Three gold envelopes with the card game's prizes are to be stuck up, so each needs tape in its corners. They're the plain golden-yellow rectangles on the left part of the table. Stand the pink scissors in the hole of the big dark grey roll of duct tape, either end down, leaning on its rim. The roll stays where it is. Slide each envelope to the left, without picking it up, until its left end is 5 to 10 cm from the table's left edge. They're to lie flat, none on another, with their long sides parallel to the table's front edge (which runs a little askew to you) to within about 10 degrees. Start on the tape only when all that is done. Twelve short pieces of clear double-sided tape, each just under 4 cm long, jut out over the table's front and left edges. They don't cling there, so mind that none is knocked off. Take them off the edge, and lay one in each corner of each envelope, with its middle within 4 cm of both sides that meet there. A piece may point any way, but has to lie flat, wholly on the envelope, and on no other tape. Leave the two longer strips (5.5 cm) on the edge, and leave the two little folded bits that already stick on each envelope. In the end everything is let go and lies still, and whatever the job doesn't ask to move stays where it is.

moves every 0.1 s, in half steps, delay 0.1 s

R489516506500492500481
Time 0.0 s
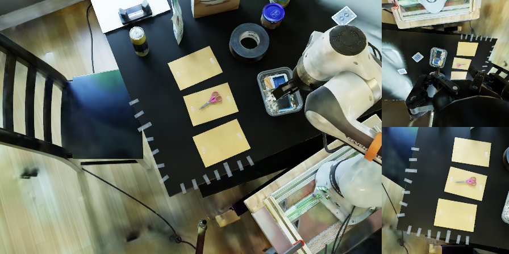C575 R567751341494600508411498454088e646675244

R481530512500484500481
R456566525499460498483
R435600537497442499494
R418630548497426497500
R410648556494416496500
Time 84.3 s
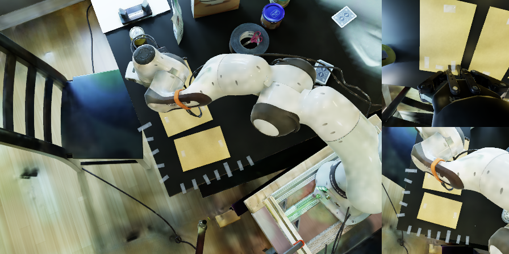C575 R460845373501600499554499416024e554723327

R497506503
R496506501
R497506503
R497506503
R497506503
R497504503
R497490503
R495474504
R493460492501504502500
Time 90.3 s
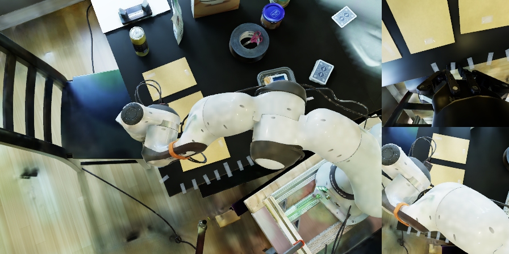C575 R453846327501600500515500401030e548714306

R494500502
R496502501
R498502501
hold
hold
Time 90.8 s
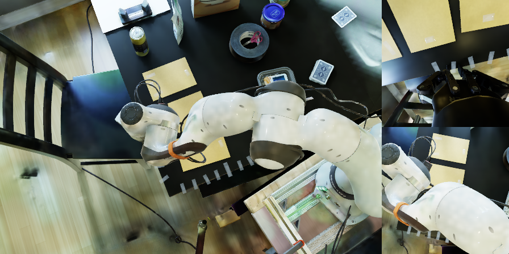C575 R452846327500600500515500401030e547714307

hold
hold
R502500499500500500479
R502500499500500500479
R502502499500500500482
R502502499500500500492
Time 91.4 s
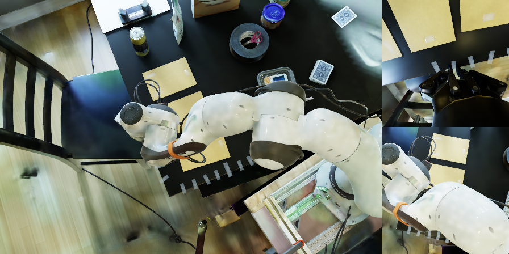C575 R451846327500600500515500401015e547714307

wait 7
R502488499
R502474499
R507460506
R511448513
R530440546
R551438577
R567446599
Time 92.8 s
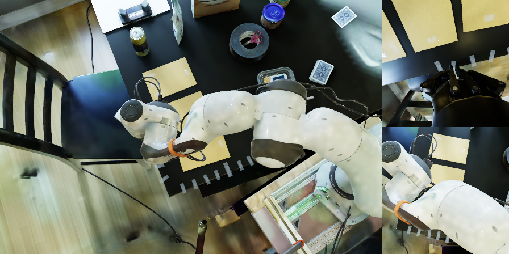C575 R452843331499600500514500401013e549713308

R576456606
R573468596
R565476582
R552484564
R543490550498494501490
